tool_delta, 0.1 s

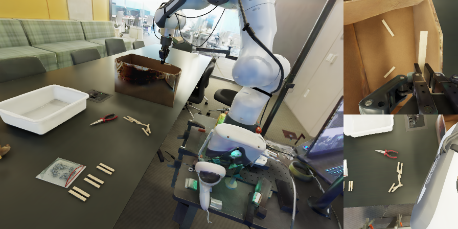R -14 290 1181, -1 100 0, -37 0 -93, 9. Camera 599, 8 51 86, 99 -16 0

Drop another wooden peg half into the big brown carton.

R492476501499502500492
